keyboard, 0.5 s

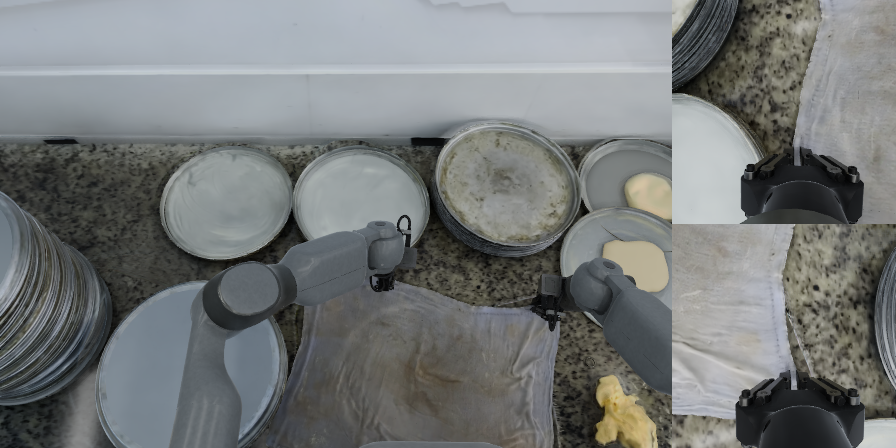R 469 1254 429, -7 98 18, 13 -17 98, 10. L 133 1252 497, 20 97 15, -12 17 -98, 10. Camera 1268, 0 89 46, 100 0 0

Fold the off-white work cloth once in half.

R> r42 w2 i1 x6 L> a1 r46 w2 x6
